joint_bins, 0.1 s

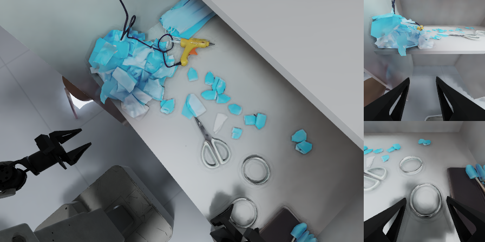R joints 26 -11 -1 118 -13 -38 -2, 454 -258 34, 81 5 -59, 5 -100 -2, 88. L joints -56 34 -10 -122 19 -12 -22, 254 252 19, 94 -7 -33, -7 -100 0, 57. Torso joints -310. Base. Camera 415 -44 651, 17 18 -97, 73 -68 0

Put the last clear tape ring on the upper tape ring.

127 128 128 126 128 129 128 255 128 128 128 128 128 128 128 165 128 128 128 128
